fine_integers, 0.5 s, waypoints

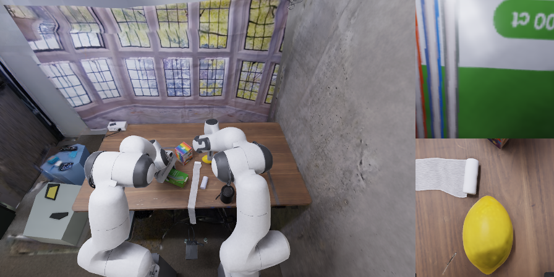R 625 -130 120, -2 0 -100, 99 -11 -2, 78. L 502 137 65, -15 -30 -94, 92 -40 -2, 70. Camera -127 -64 1117, 66 -4 -75, -5 -100 1
62543,-12984,11971,-23284,-20901,185,7800,50223,13673,6529,24566,16153,-4309,7046

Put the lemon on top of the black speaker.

62957,-11216,5264,-23560,-20804,34,7800,55542,28254,10062,24349,16042,-4248,6606
